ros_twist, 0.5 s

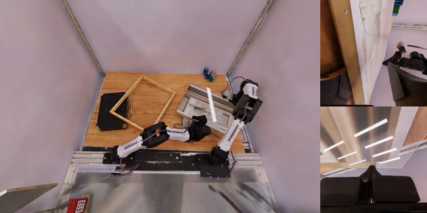R 385 -559 17, -1 2 -100, 89 -46 -2, 0. L 270 -263 41, 91 -20 -35, 31 -22 93, 67. Camera -167 14 959, 51 2 -86, 1 -100 -2

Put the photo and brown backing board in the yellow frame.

right_twist: {linear: {x: 0.000, y: 0.000, z: 0.000}, angular: {x: 0.00, y: 0.00, z: 0.00}}
right_gripper: {position: 0.000}
left_twist: {linear: {x: -0.001, y: 0.000, z: 0.000}, angular: {x: 0.00, y: 0.00, z: 0.01}}
left_gripper: {position: 0.066}
